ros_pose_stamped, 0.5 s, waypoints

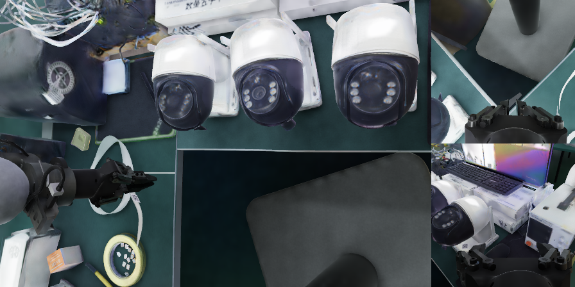R 292 -448 190, 74 31 -60, 38 -92 -1, 89. L 337 165 100, -6 -24 -97, -41 89 -19, 14. Camera 209 -290 693, 22 44 -87, -27 -83 -49
right_pose: {position: {x: 0.2922, y: -0.4481, z: 0.1896}, orientation: {x: -0.876, y: -0.173, z: -0.440, w: 0.091}}
right_gripper: {position: 0.0894}
left_pose: {position: {x: 0.3374, y: 0.1646, z: 0.0998}, orientation: {x: 0.206, y: -0.971, z: 0.109, w: 0.055}}
left_gripper: {position: 0.0140}

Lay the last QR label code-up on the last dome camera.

left_pose: {position: {x: 0.3366, y: 0.2044, z: 0.1060}, orientation: {x: 0.196, y: -0.976, z: 0.023, w: 0.093}}
left_gripper: {position: 0.0147}
